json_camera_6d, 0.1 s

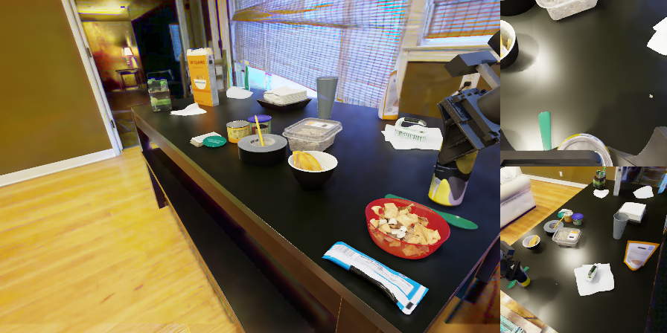R 399 -19 471, -24 40 88, 90 -24 36, 52. Camera 324, -6 -89 -45
{"arm": {"position": [0.399, -0.019, 0.471], "rotation": [-0.358, -0.883, 0.304, 0.902, -0.243, 0.356], "gripper": 0.052}}

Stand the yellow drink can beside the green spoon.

{"arm": {"position": [0.398, -0.025, 0.477], "rotation": [-0.333, -0.906, 0.260, 0.909, -0.236, 0.342], "gripper": 0.041}}
